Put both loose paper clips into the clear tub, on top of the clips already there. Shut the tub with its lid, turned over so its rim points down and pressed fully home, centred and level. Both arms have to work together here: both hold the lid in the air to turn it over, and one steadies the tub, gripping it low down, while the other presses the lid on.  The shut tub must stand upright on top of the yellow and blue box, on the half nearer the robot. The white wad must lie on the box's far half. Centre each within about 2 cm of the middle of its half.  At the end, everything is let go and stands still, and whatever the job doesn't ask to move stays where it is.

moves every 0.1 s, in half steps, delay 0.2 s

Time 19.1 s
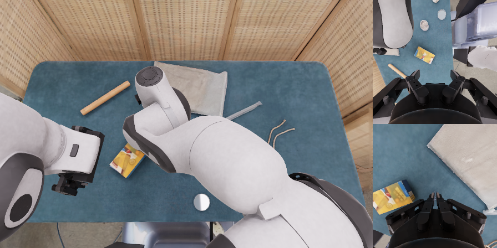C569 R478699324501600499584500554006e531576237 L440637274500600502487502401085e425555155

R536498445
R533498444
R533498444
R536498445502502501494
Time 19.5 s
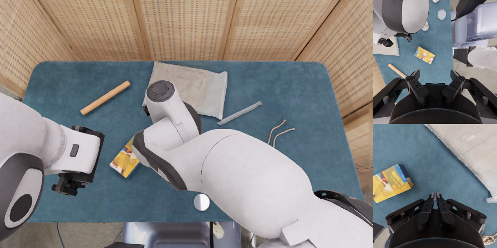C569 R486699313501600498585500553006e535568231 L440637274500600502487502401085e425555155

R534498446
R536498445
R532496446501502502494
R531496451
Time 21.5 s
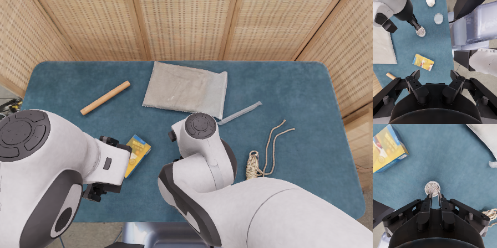C569 R505693289492600495588509547017e544554212 L452647271500600501480501402085e425554157

R525478499483512534540 L552544486500506500492
R531478499483512534540 L553544488500506500492
R536478502483510534540 L555542488500506500494
R537478504483510534540 L555542488499506498500
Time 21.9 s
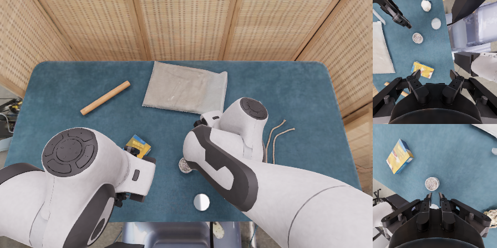C569 R513688289467593484586537536024e550553211 L463656268500600501475501403080e425552161

R534480502486512536540 L552544486499506498500
R536480502488512537533 L552544486500508500500
R538478501490512536524 L554544486500508500500
R539478503490512536515 L557542487500506500500
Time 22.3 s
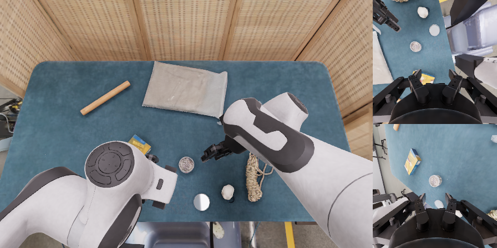C569 R521683289443579478575562523059e557554214 L474665265500600501470501405076e427549169

R539478505494512535506 L553542488500506500500
R540478502494512535500 L553542488500506500500
R539478503496512537500 L554544486500506500500
R539476505496512537500 L554544486500506500500
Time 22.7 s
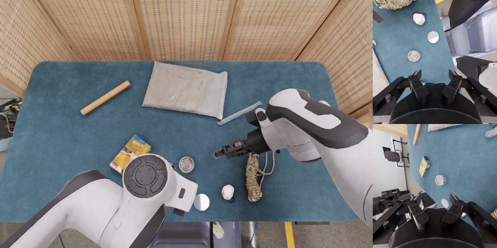C569 R529678289422559480558581512078e565557218 L485673262500600501464500407076e431547178

R541478504496514537500 L555544488500506500500
R540478502496512537500 L553542488500508500500
R542478502496512537500 L551542489500508500500
R543478504496512535500 L553542488500506500500
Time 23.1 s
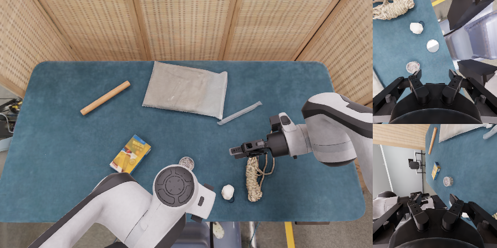C569 R537673290407535488534594505078e574561222 L496683259500600500460500409076e437547189

R539478503495512533500 L551544489500506500500
R530482501496510528500 L545544491500506500500
R517492501499506517500 L527530494
R511496501498502509500 L518524497500504500500
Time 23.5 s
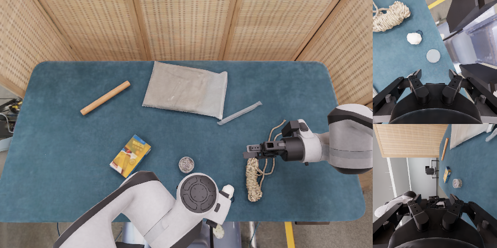C569 R546668291401510496510600501078e583567225 L507692256500600500455500411076e444548201

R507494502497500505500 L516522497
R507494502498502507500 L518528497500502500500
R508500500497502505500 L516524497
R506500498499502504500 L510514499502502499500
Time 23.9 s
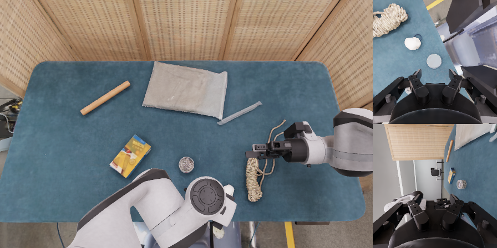C569 R548667291400502498502600500078e586570226 L511697255500600500452500412076e447550208

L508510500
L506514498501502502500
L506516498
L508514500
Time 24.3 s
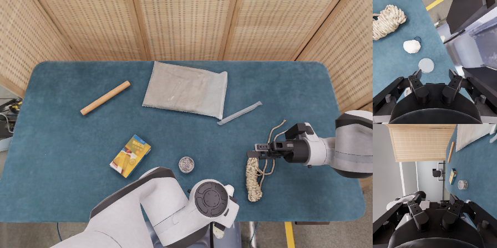C569 R549666291400499500499600500078e588571226 L513700254500600500451500413076e449552212

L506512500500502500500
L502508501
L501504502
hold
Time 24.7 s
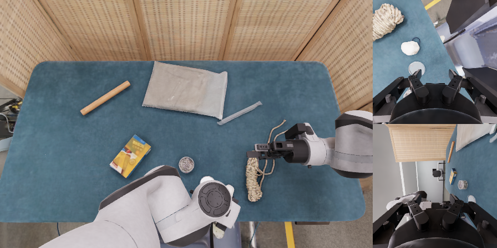C569 R549666291400499500499600500078e588571226 L514703254500600500450500413076e451553215

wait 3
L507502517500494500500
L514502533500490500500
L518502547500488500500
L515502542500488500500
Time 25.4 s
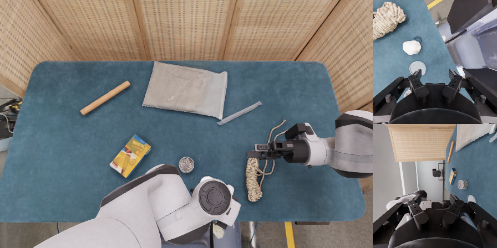C569 R549666291400499500499600500078e588571226 L515703256500600500453500412076e451553217

L512500532500490500500
L509502524498492501500
L510502520498494501500
L508502519500496500500
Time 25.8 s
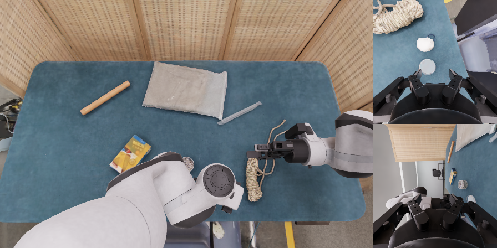C569 R549666291400499500499600500078e588571226 L518703264500600500460500408076e453556221

L507500515500496500500
L505500511
L505500511498496501500
L505502511
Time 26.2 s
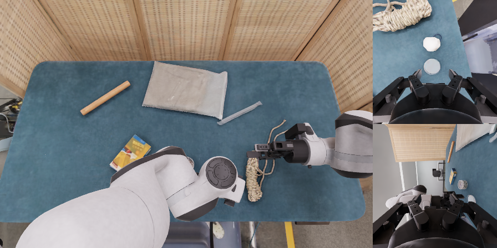C569 R549666291400500500500600500078e588571226 L519703268500600500463500407076e454557223

L504502513500496500500
L504502507
hold
hold
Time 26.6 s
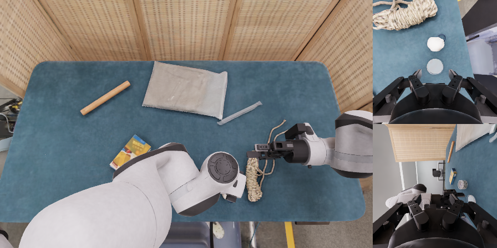C569 R549666291400500500500600500078e588571226 L520703271500600500466500406076e454558225

hold
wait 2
L500514500
L500530500
L500536500
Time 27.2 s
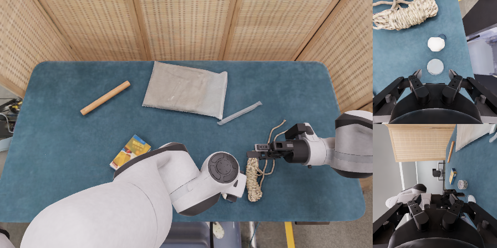C569 R549666291400500500500600500078e588571226 L520704271500600500466500406076e455558225

L502530499
L502520501
L502520501
L501522502
